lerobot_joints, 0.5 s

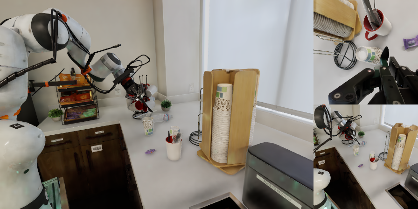R joints 34 14 3 -101 -43 102 -8, 570 220 302, 29 -61 -74, -77 32 -56, 10. Camera 135 -560 521, 55 79 -27, 81 -58 -6
{"j1.pos": 34.4, "j2.pos": 14.4, "j3.pos": 2.7, "j4.pos": -101.5, "j5.pos": -43.0, "j6.pos": 101.7, "j7.pos": -8.2, "grip.pos": 12}

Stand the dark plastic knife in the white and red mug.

{"j1.pos": 26.3, "j2.pos": 25.3, "j3.pos": -2.0, "j4.pos": -88.3, "j5.pos": -47.0, "j6.pos": 90.0, "j7.pos": -47.8, "grip.pos": 0}
